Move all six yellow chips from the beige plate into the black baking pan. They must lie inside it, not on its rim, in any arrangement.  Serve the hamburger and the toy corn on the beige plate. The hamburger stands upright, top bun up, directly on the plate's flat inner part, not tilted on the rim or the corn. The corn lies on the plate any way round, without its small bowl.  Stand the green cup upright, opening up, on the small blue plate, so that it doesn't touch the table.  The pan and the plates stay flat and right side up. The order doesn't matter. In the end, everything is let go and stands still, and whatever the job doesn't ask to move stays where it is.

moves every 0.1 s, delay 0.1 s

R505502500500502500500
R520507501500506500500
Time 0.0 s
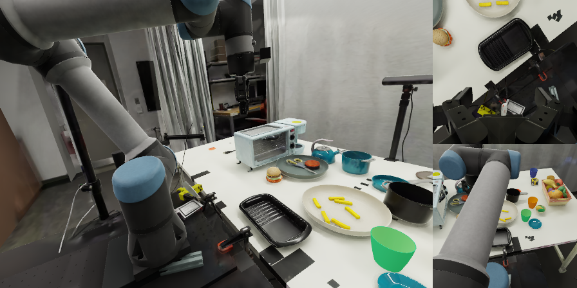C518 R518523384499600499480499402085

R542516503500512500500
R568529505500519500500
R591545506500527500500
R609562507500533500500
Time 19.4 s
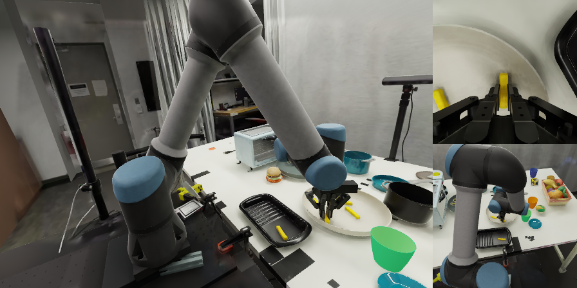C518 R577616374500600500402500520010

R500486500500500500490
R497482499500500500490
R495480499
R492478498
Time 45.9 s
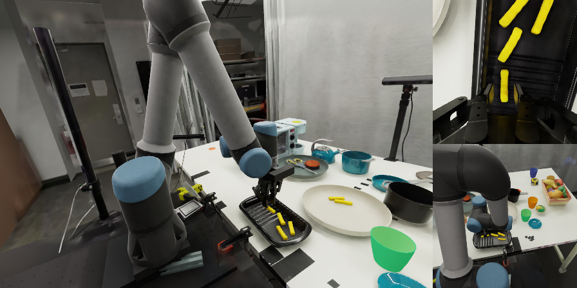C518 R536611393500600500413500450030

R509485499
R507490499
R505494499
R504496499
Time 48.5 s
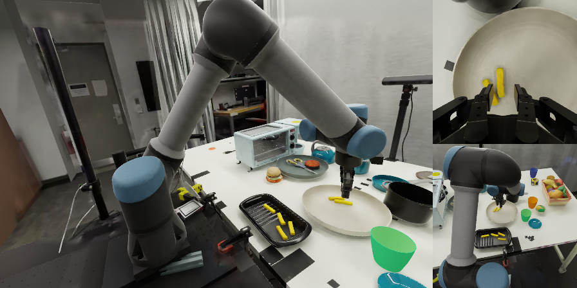C518 R604606388500600500451500413030

R504504499
R501503500
R500503500
R500503500
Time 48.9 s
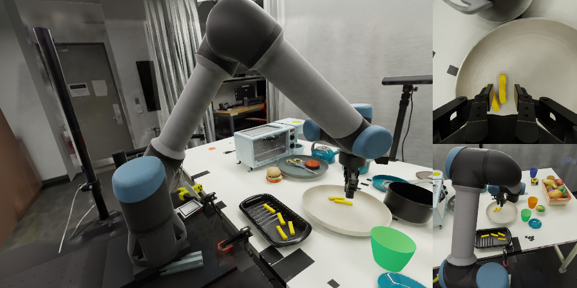C518 R605606388500600500452500412030

R499502500
hold
hold
hold
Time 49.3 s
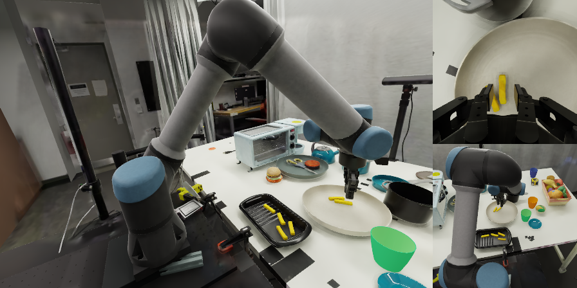C518 R605607388500600500453500412030

hold
R501506500500500501493
R502512499500499501493
R504517499500498500493
R505518499
R505520499
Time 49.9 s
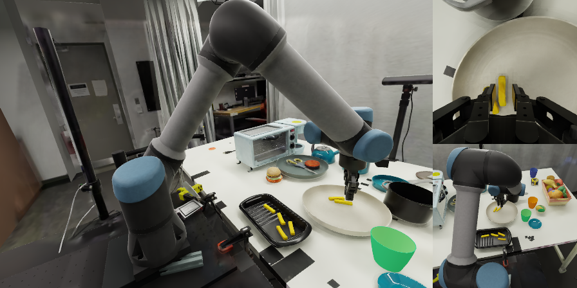C518 R605610388500600500453500412023

R504520499
R503517500
R503513500
R502509500
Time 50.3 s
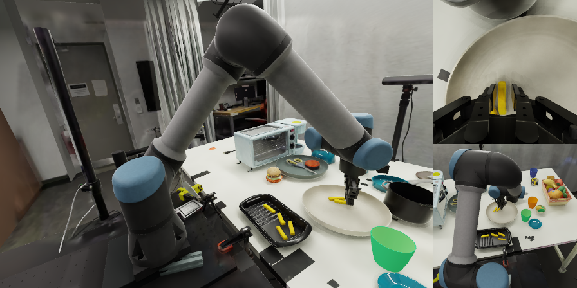C518 R606615387500600500454500411023

R502505500
R502502500
R502501500500500500477
R502500500500500500477
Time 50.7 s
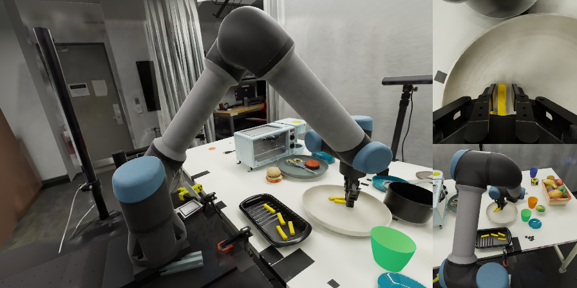C518 R606616387500600500454500411023

R501500500500500500477
hold
R500494500500500500489
R500488500500500500490
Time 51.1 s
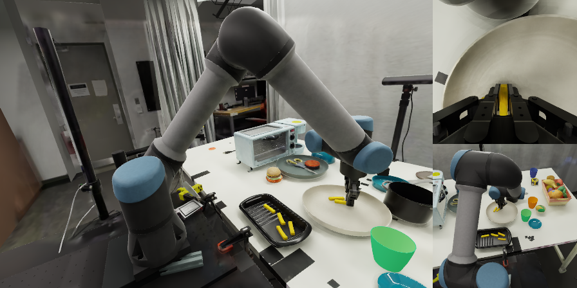C518 R606616387500600500454500411010

R500486500500500500490
R497482500500500500490
R495479500
R492477500
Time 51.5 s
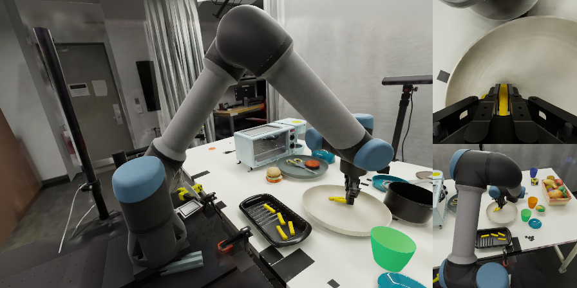C518 R606614387500600500454500411010

R489476500
R488476500
R489481501
R492486501
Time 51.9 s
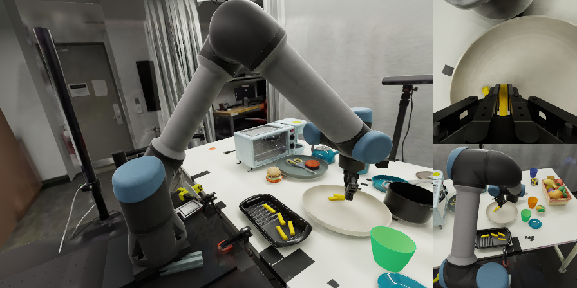C518 R604608387500600500454500411010

R494491501
R496494501
R497496501
R497497501
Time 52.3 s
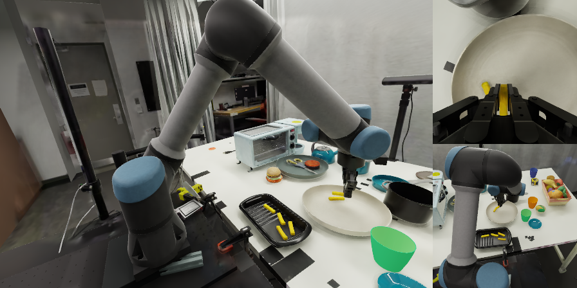C518 R603606387500600500454500411010

R497498501
R498499501
hold
hold
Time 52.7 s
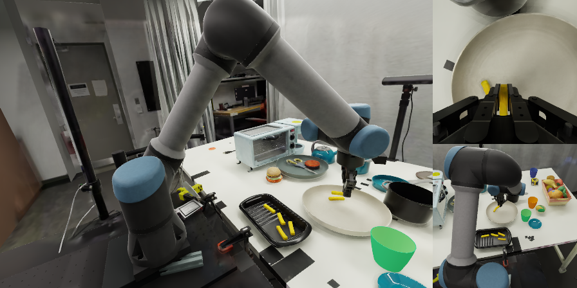C518 R603606387500600500454500411010

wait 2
R496500500
R482500501500498500490
R461499502500497500490
R435498502500495500490
R410498503500494500490
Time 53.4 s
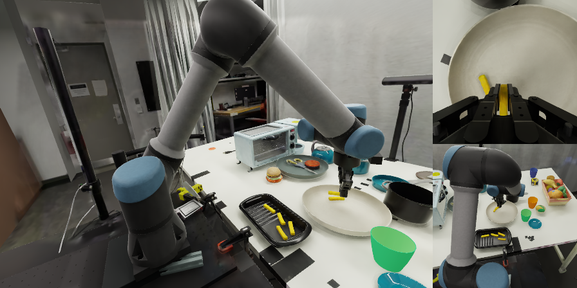C518 R597606388500600500455500411010

R389498502500493500490
R373499501500492500490
R398500501500494500490
R393501500500493500490
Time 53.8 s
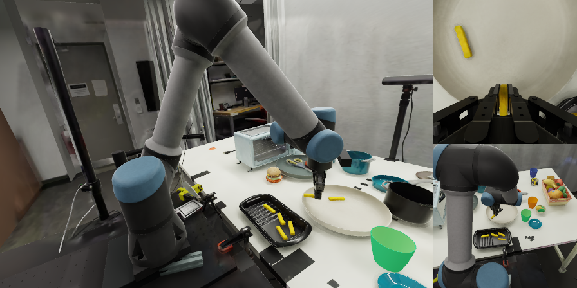C518 R570605388499600500460500408010

R393502499500493500490
R391503498500493500490
R398503497500494499490
R419503497500495499490
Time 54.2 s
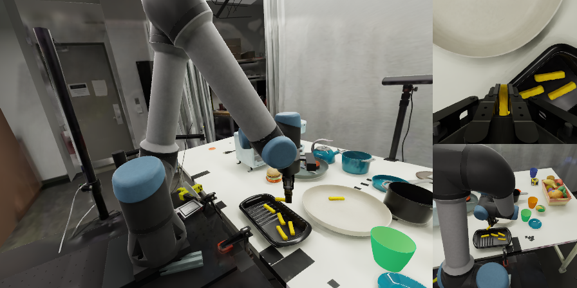C518 R545606387499600500465500406010

R446502498500497499490
R468501498
R484501499
R493500499
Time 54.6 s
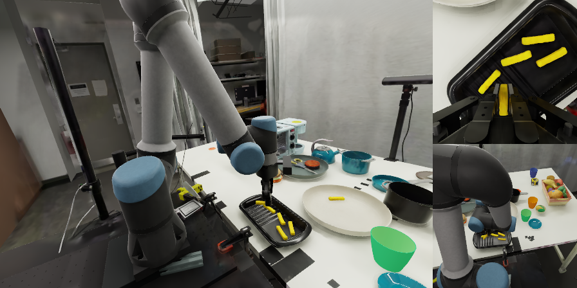C518 R532606386500600500467500405010

R497500500
hold
hold
hold
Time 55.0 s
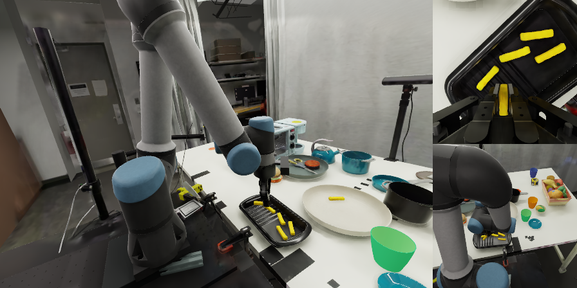C518 R531606386500600500468500405010

hold
R498506500
R495511500
R493516500
R490520499
R490520499
R492521499
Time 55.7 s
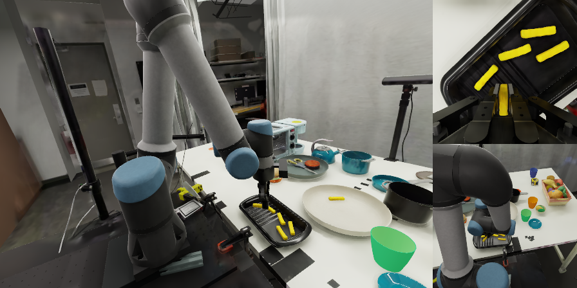C518 R530609386501600500468500405010

R494522500
R496521500
R498516500
R498511500
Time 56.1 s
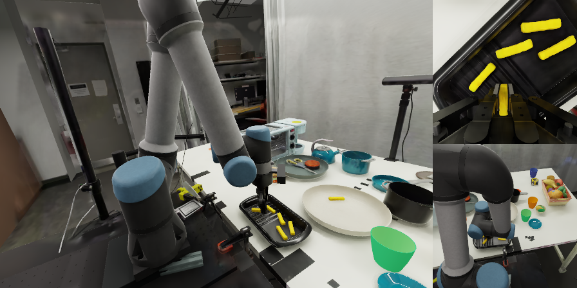C518 R528614386501600500468500405010

R499507500500500501520
R499505500500500501520
R499497500500500501520
R499490500500500501520
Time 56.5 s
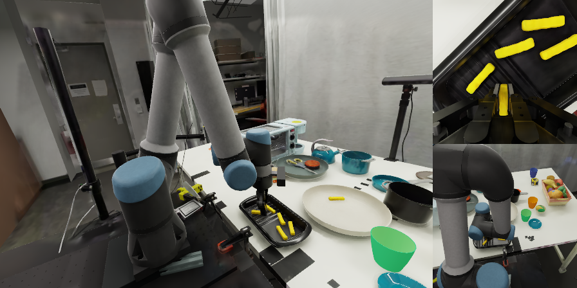C518 R528616386500600500468500405017

R500489500500500500512
R504485500
R507482501
R510480501
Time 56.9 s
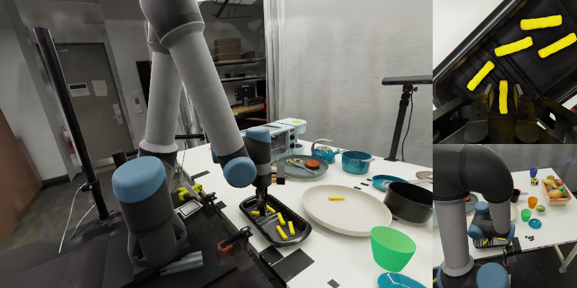C518 R528613386500600500468500405030

R512478501
R512480501
R509485501
R507490501
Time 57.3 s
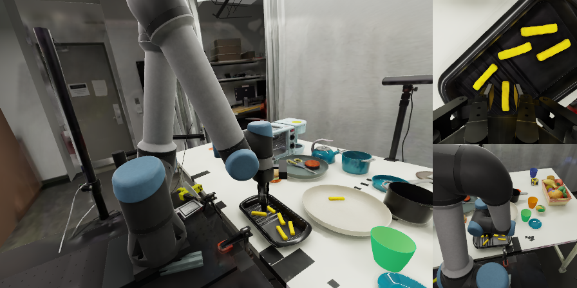C518 R530609386500600500468500405030

R505494501
R503496500
R503497500
R502498500
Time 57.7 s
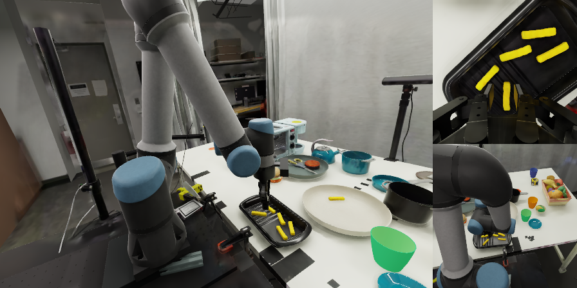C518 R531608387500600500468500405030

R502498500
R502499500
hold
hold
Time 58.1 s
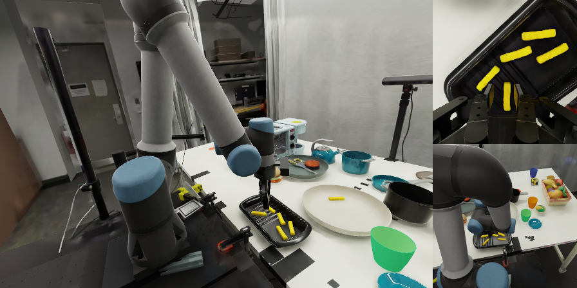C518 R531607387500600500468500405030

hold
R505500500
R521500502
R545499505500498501500
R572499508500497501500
R597499510500495501500
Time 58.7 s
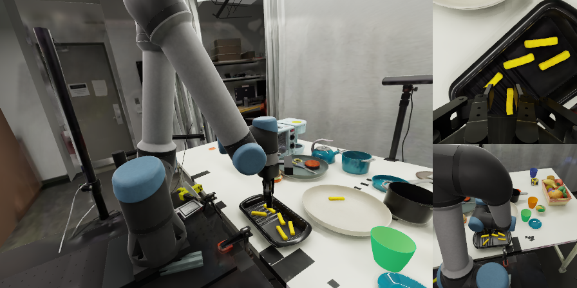C518 R538607387500600500469500405030

R615499513500494501500
R626500515500493500500
R629501516500492500500
R625503516500492500500
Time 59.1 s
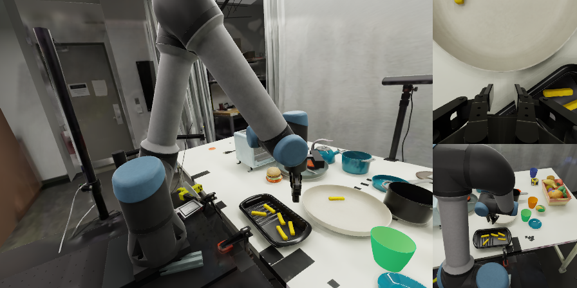C518 R566606391500600500473500404030

R613504514500493501500
R594505512500494501500
R569505509500496501500
R544504507500497501500
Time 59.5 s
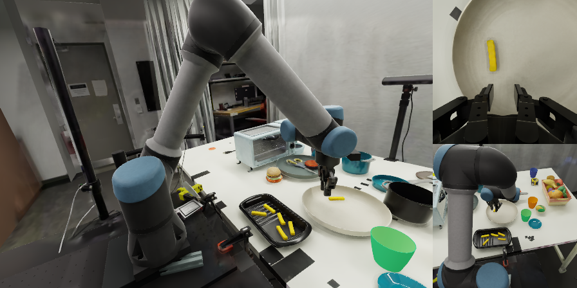C518 R593606394500600500478500402030

R524504504
R512504503
R505503502
R501503502
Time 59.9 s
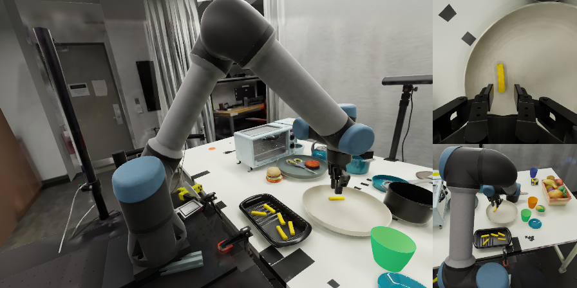C518 R599606395500600500480500402030

R500503501
R499503501
R499503501
R499502501
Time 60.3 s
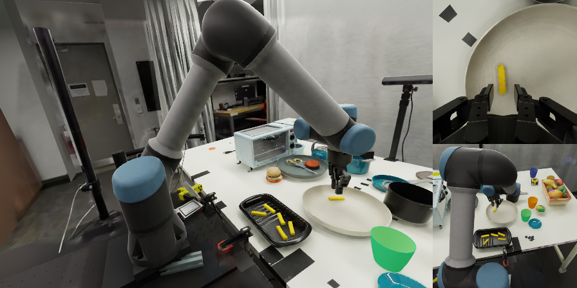C518 R599607396499600500480500402030

hold
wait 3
R502505500500498499500
R503511500500497499500
R505516501500495500500
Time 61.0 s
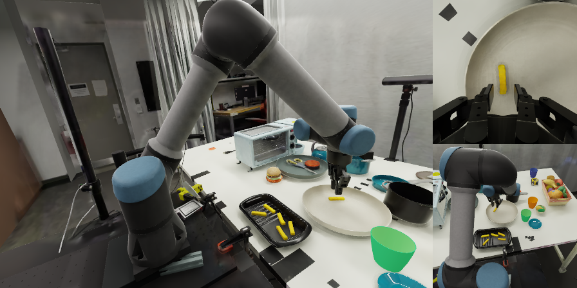C518 R599608396500600500481500402030

R505519501500495500500
R504521501500496500500
R503521501
R502517501
